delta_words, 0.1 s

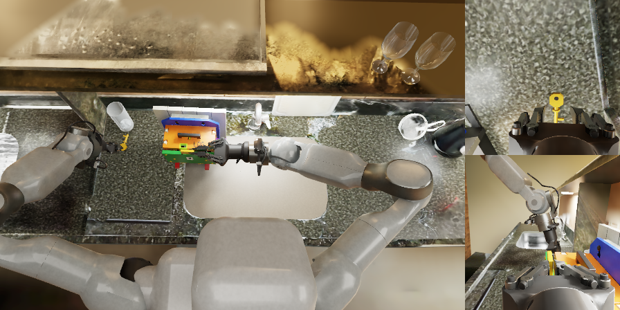R -121 979 357, -99 14 5, 4 -8 100, 11. L -436 1151 438, 10 94 32, -96 1 27, 43. Camera 1217, 1 94 33, 100 -1 0

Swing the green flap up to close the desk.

R away 4 tipnear 2 close 1 L right 0
